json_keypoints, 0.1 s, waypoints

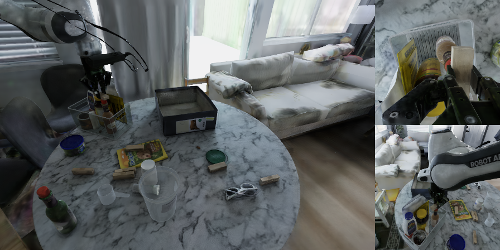R 605 206 209, -2 -1 -100, -100 -2 2, 25. Camera 225 -511 567, 67 46 -58, 57 -82 2
{"arm": {"points": [607.2, 207.6, 329.2, 627.7, 206.9, 208.9, 582.9, 205.9, 209.6]}}

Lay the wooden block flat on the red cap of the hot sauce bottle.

{"arm": {"points": [611.1, 206.8, 319.5, 621.7, 207.1, 199.6, 601.7, 206.3, 199.5]}}
